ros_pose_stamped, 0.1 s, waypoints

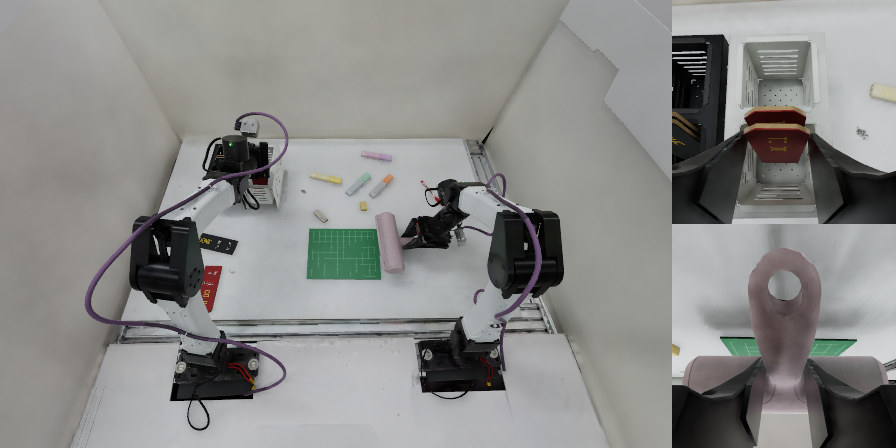R 305 -216 55, -1 34 -94, -100 -2 1, 29. L 532 227 161, 88 -6 -47, -8 -100 -3, 49. Camera -110 19 852, 52 -3 -85, -4 -100 0
right_pose: {position: {x: 0.3052, y: -0.2158, z: 0.0555}, orientation: {x: -0.703, y: 0.690, z: 0.126, w: 0.119}}
right_gripper: {position: 0.0294}
left_pose: {position: {x: 0.5325, y: 0.2265, z: 0.1609}, orientation: {x: 0.857, y: -0.041, z: 0.514, w: 0.010}}
left_gripper: {position: 0.0490}

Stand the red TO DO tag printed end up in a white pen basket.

right_pose: {position: {x: 0.3056, y: -0.2159, z: 0.0559}, orientation: {x: -0.702, y: 0.690, z: 0.128, w: 0.119}}
right_gripper: {position: 0.0000}
left_pose: {position: {x: 0.5321, y: 0.2266, z: 0.1605}, orientation: {x: 0.857, y: -0.041, z: 0.513, w: 0.014}}
left_gripper: {position: 0.0410}
